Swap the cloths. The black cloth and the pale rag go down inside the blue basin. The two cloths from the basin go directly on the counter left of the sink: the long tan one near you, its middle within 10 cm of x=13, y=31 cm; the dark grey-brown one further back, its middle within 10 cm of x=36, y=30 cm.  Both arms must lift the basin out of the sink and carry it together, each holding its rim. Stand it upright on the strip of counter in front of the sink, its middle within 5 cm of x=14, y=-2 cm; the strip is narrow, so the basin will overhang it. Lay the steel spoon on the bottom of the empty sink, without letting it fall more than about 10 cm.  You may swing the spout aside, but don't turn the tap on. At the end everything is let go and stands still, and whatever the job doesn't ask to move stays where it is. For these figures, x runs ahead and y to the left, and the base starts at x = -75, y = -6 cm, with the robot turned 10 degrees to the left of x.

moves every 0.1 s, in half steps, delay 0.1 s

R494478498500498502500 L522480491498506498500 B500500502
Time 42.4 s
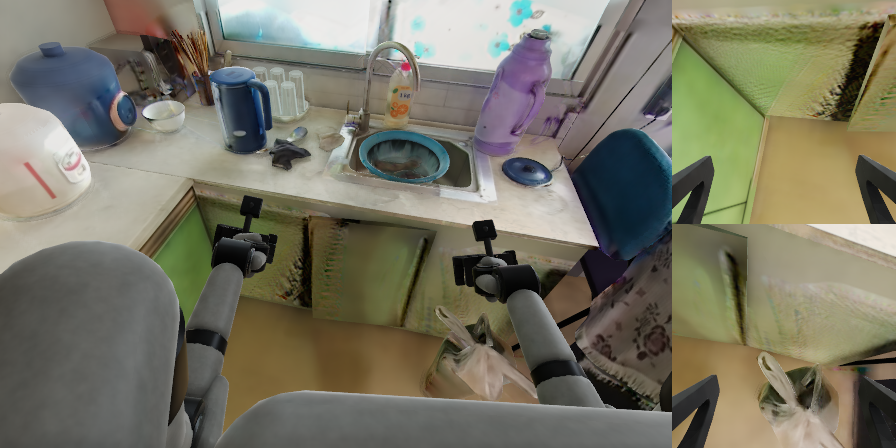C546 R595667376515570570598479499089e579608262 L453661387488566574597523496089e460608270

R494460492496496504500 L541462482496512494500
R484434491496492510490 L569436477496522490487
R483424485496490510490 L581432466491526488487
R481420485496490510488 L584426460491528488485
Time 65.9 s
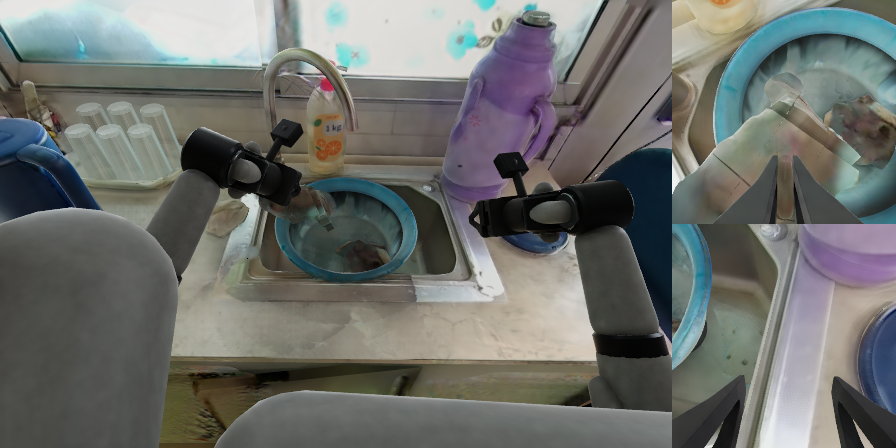C546 R579618369486574566598501520055e587600262 L482610377543571556583494444009e439592276

L453486394498504492492
L455492392496506492492
L453496394496508496492
L449496400498508500492
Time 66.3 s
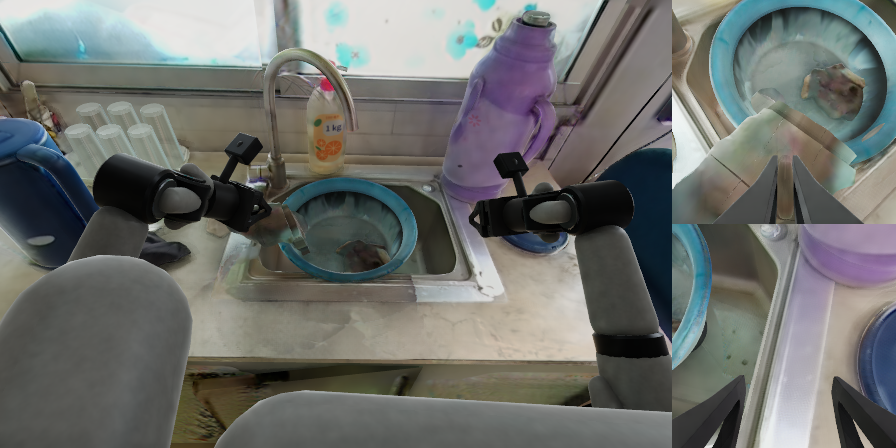C546 R579618369486574566598501520055e587600262 L471606357550569553581486443009e429592257

L436500411500508506492
L432508411496510510492
L432520415496510510492
L426526425496510510492
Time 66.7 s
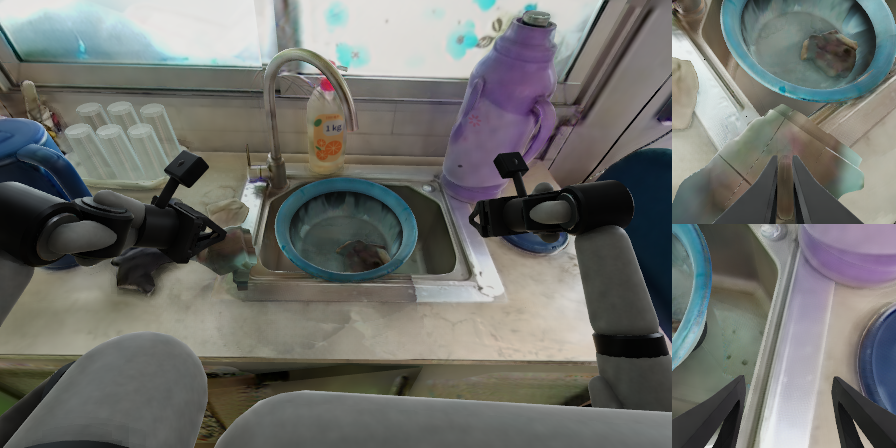C546 R579618369486574566598501520055e587600262 L455603340550569552579488439009e418580235

L413534438499504512492
L409536448501502514492
L412546452501500514492
L410552458501498516492e540530452
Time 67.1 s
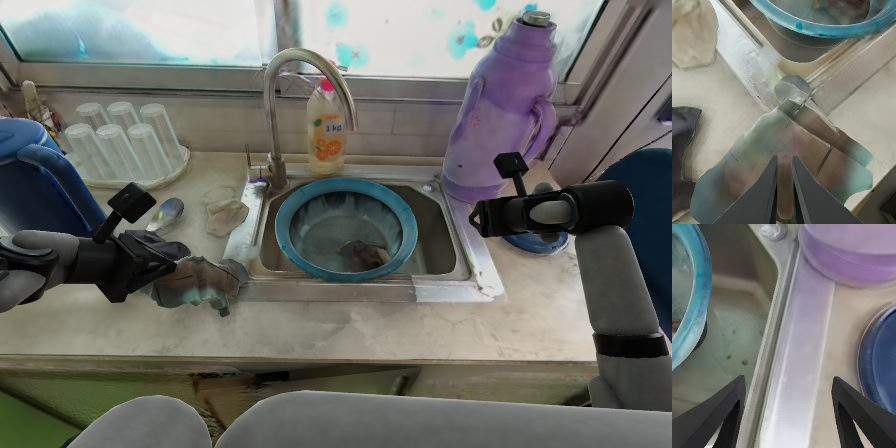C546 R579618369486574566598501520055e587600262 L437609328546574550577495437009e421578219

L445554477500498510492
L482554499
L505538514
L509530514e514530509
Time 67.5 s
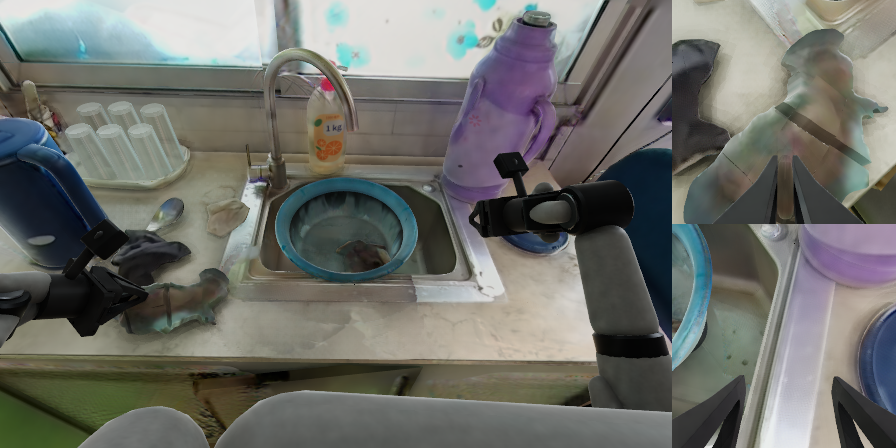C546 R579618369486574566598501520055e587600262 L426621323541576550579497439009e426582213

L509512512504502506492e516530507
L511492514506502502492
L509486514
L507488512
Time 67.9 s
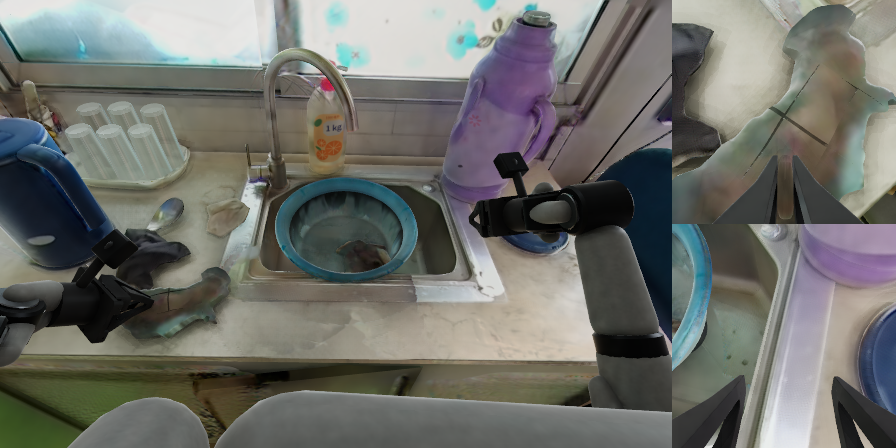C546 R579618369486574566598501520055e587600262 L426625323541577549579498439009e428585214

L506492508
L508492510
L508492508
L504496506
